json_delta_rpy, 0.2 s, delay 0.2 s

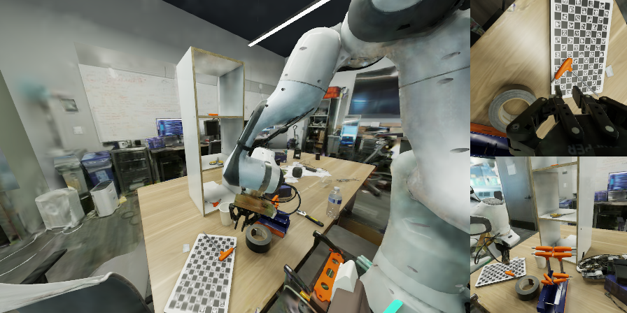R 418 174 158, 11 26 -96, 66 70 26, 27. Camera 49 459 597, 78 -56 -27, -58 -81 0

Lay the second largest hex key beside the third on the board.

{"arm": {"position": {"x": -4.7, "y": -36.4, "z": -5.6}, "rotation": {"roll": 8.3, "pitch": 2.9, "yaw": -13.8}}}
